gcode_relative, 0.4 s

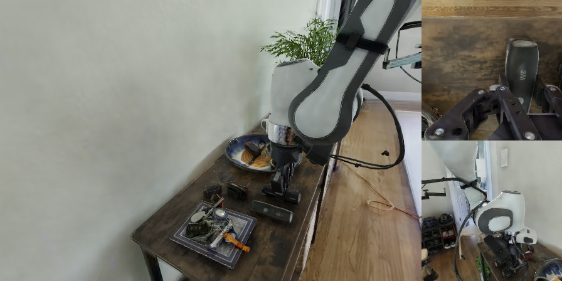R 505 -71 29, 0 0 -100, 0 100 0, 31. Camera 371 422 437, 54 -73 -43, -82 -56 -8

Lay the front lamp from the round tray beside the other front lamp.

G91 G1 X-0.5 Y-0.3 Z0.1 A0.0 B0.0 C0.0 S49.1
